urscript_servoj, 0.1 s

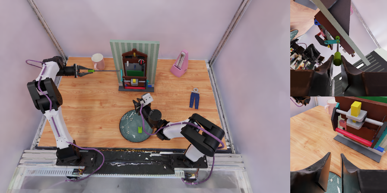R joints 53 92 25 68 18 1, 297 -9 158, 82 56 1, 57 -82 -1, 19. L joints 17 135 115 -64 72 -53, 475 273 188, 31 -90 -31, 76 3 65, 15. Camera -120 -49 917, 50 -1 -86, 1 -100 2
servoj([0.9202, 1.6045, 0.4391, 1.1864, 0.3181, 0.0126]) # right
rq_move(198) # right
servoj([0.3006, 2.3478, 2.0054, -1.1118, 1.2526, -0.9223]) # left
rq_move(211) # left

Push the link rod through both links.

rq_move(195) # right
servoj([0.2822, 2.3215, 2.0260, -1.1130, 1.2569, -0.9044]) # left
rq_move(255) # left
